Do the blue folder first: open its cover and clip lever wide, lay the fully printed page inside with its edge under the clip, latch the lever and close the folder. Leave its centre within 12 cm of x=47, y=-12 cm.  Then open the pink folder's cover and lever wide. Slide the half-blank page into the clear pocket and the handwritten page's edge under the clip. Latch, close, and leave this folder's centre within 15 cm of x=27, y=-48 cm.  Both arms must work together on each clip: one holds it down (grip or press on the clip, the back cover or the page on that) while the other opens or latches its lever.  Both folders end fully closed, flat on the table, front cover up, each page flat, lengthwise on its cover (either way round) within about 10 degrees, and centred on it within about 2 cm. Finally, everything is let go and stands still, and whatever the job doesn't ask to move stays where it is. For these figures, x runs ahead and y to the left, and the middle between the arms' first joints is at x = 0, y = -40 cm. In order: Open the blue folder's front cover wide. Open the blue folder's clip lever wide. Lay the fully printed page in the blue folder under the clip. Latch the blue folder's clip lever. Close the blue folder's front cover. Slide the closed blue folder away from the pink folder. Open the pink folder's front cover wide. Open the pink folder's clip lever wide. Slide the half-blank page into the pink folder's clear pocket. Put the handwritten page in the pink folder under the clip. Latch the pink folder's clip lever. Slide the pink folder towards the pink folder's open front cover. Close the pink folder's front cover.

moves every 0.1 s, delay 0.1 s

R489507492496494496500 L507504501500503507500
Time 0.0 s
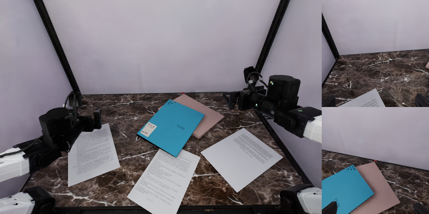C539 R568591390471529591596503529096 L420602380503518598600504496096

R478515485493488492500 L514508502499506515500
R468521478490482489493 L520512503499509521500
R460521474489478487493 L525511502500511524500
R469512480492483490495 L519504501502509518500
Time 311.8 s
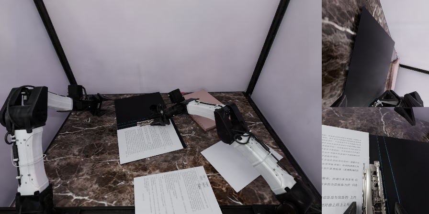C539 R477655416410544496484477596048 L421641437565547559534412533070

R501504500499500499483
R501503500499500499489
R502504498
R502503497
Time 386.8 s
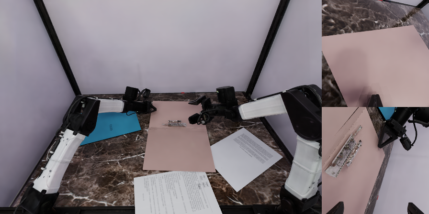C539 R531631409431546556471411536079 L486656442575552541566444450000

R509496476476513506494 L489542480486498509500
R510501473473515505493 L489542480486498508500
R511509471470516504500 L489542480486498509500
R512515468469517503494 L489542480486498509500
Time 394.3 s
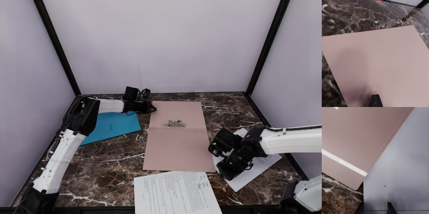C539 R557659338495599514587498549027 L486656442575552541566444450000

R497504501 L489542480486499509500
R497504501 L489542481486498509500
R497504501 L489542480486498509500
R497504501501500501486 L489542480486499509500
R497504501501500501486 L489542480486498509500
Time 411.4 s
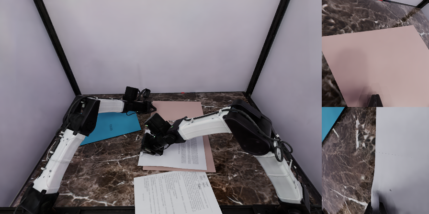C539 R471657368441578519578562492008 L486656442575552541566444450000

R524503500500500492492 L489542480486499509500
R525505500500500491492 L489542480486499509500
R523506500500500491492 L489542480486498509500
R520506500500500492492 L489542480486498509500
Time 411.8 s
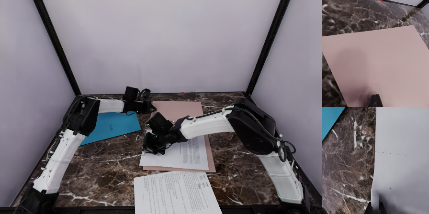C539 R473656368442579519579560492008 L486656442575552541566444450000

R516504500501499494492 L489542480486498509500
R514502500501499495492 L489542480486499509500
R514502500501500495492 L489542480486499509500
R513501501501500495492 L489542480486498509500
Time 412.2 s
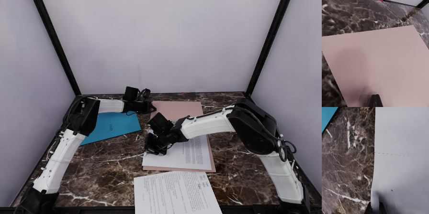C539 R475657368444580519581558492008 L486656442575552541566444450000

R511501501500500495492 L489542480486499509500
R508502501500500496492 L489542480486498509500
R505502500 L489542480486499509500
R503502500 L489542481486499509500
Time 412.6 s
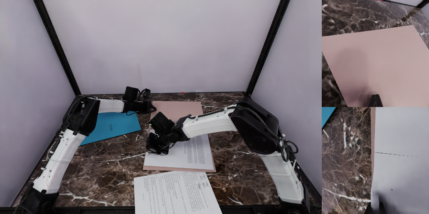C539 R477657368446582519582556493008 L486656442575552541566444450000

R503502501 L489542480486499509500
R502502501 L489542480486498509500
R502502501 L489542480486498509500
L489542480486499509500
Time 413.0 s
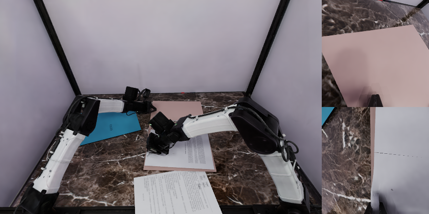C539 R477657368447582519583555493008 L486656442575552541566444450000

L489542480486499509500
L489542480486499509500
L489542480486498509500
L489542480486498509500
L489543480486499509500
R500498501500501500514 L489542480486499509500
R499496501500501500510 L489542480486499509500
R499493501500501500526 L489542480486499509500
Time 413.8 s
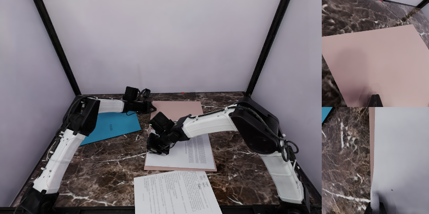C539 R478657368447583519583555493014 L486656442575552541566444450000

R500494500500500500517 L489542480486499508500
R499495499499500500512 L489542480486499508500
R500498498 L489542480486499508500
R501484496 L489542480486499508500
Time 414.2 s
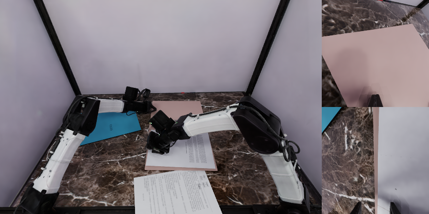C539 R478656368447583520583555493035 L486656442575553541566444451000

R504470494 L490542480486499508500
R511459489500499499500 L489542480486499508500
R513450485502499499500 L489542480486499508500
R506455487503498501500 L490542480486499508500
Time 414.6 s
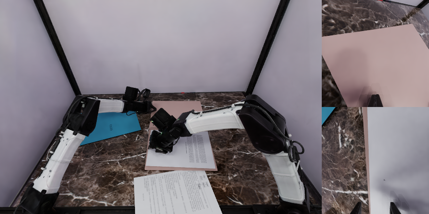C539 R483652367453586519586550491035 L486656442575553541566444451000

R512465481503497498500 L491534484486499508500
R519480475502497494500 L493526489486499508500
R526487467502496490500 L495518493486499508500
R518490469502495493500 L496517493487499508500
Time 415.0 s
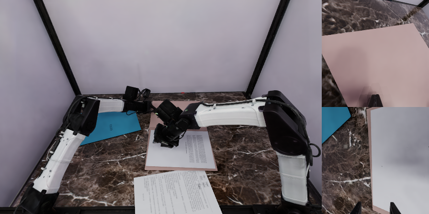C539 R490641365457587523588546490035 L486656442574555539567443452000

R518488469504494494500 L497509496490499507500
R520490469505494494500 L499501500492499506500
R527493466505495491500 L501492503494499505500
R518492472504495494500 L502491503496499504500
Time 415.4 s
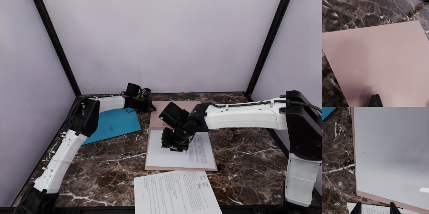C539 R500639357466591524593536493035 L485657443571561536570443457000

R518493473505495494500 L502480501498500502500
R522497473506495494500 L503467500
R529500468507495492500 L504455501
R520499473505495494500 L505456502503501499500
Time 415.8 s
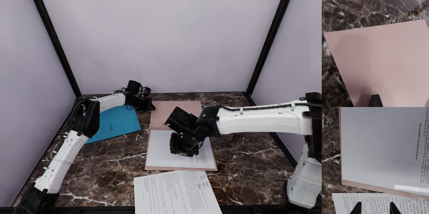C539 R509637350474593528596528496035 L484655443568565533573444461000

R519497475506495495500 L504458496501500500514
R521500475507495495500 L503461489498499501506
R529505469508495492500 L503456483496498501505
R521503474506495494500 L506450487
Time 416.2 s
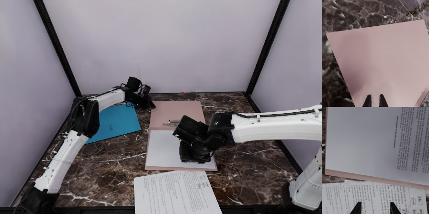C539 R519637342481593532598519501035 L483653441565569530575444465006

R520503477507496495505 L507442482499498500505
R523506478508497495505 L507438477498497500505
R530510472509497493500 L505440469494496502505
R522507477508497495500 L505447473496497501500
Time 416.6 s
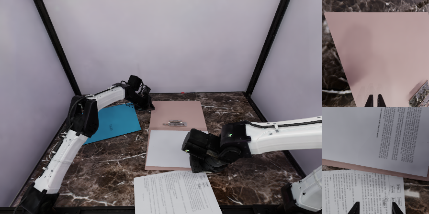C539 R528638335487592538599511508039 L483649436561575526579445472006

R521507479509497495500 L503455469494496503505
R524510479511497495500 L500463464493494505500
R531514474512496493500 L498465457491493507500
R522510480509497495500 L500464467495494505500
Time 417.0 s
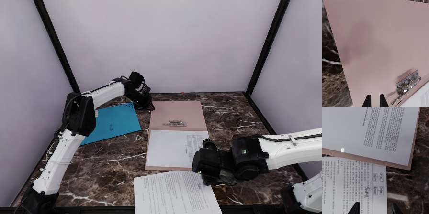C539 R537640328492589545599502514039 L482645426555581520583448481010

R510504491506500498500 L501459467497494505505
R500502499504502501500 L500461464497493506505
R497503499502502501500 L496465455495492508500
R497503498 L498466465497494505500
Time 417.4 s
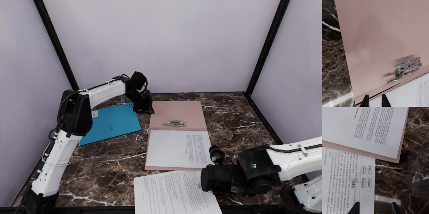C539 R542641325494586550599497516039 L481642416546587516589455490015

R496504497 L499465464498494506505
R496504497 L497467463499493506505
R497504497 L494471455497492509500
R497504498 L496471461499493507500
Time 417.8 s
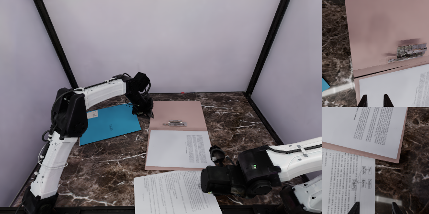C539 R541641325495586551599497515039 L480640404537592512593463497019

R497502499 L498469462501493507505
R498501500 L496473461503493507505
L492476456503492509500
L495475464503493507500
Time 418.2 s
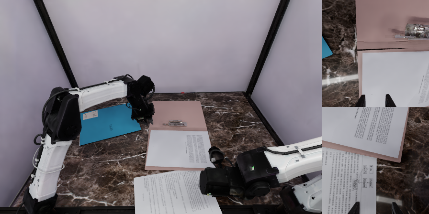C539 R541641324494586551599498515039 L479638391526596510596473503024

L496474465505493506505
L495477464506492507505
L491481457506491509500
L494479465506493506500
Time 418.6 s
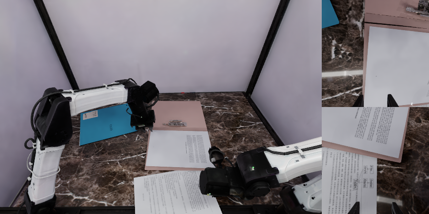C539 R541642324494586551599498515039 L478637379516598511598483506028

L495479465507493506505
L492481465508492506505
L489483459508491508500
L492483465508493506500
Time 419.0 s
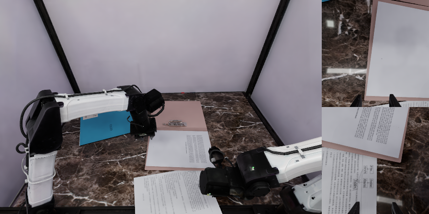C539 R541642324494586551599498515039 L477636367507599515599492510033

L492483466509493505505
L490485466511493505505
L488487461513492507500
L491486467512494505500
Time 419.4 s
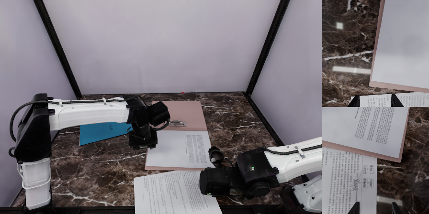C539 R541642324494586551599498515039 L476637355498598521599499512037

L491486468513494504500
L488488469514493503500
L487490464516493504500
L490488469514495502500
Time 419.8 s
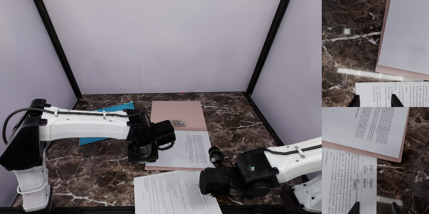C539 R541642324494586551599498515039 L475638343491595529599505514037

L490489470516495501500
L488490471517494501500
L487491468519495501500
L490490472516496500500
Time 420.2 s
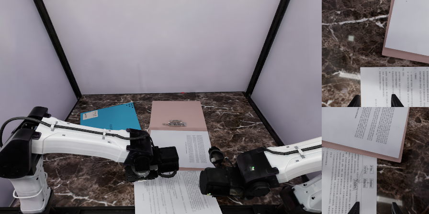C539 R541642324494586551599498515039 L474639331487591540598507516037

L490492479516496499500
L489493487515496499500
L489495489514497500500
L490496488513498501500
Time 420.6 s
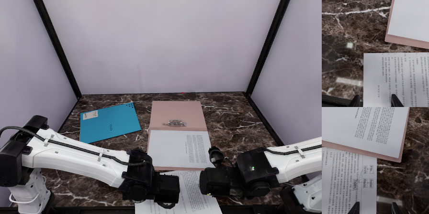C539 R541642324494586551599498515039 L473639321488586550598504517037

L491497491511499501500
L491497495510499502500
L491496496509499502500
L492495497509499502500
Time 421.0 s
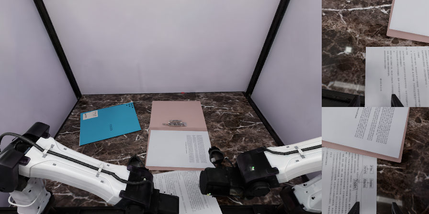C539 R541642324494586551599498515039 L473640317489582556598502518037

L492495496509500502500
L492495496509500502500
L492494499507500502500
L492494502506500503500
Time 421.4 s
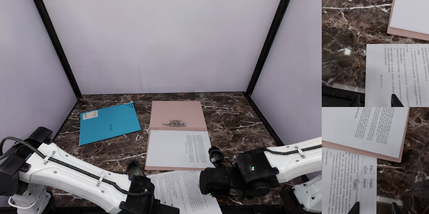C539 R541642324494586551599498515039 L472641314489580559598500518037

L492493504505500503500
L492493504505501503500
L492493504505501503500
L493493504505501503500
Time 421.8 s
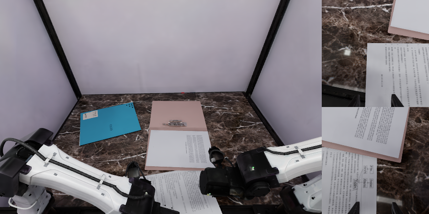C539 R541642324494586551599498515039 L472641314489579560598500519037

L494493503504501503500
L496494502503501502500
L498496501
L500498501
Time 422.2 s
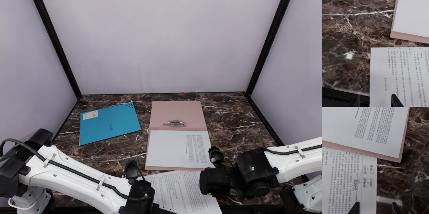C539 R541642324494586551599498515040 L470640315487577563598502518037

hold
hold
hold
R499514499 L500514500
R498526499 L499525501
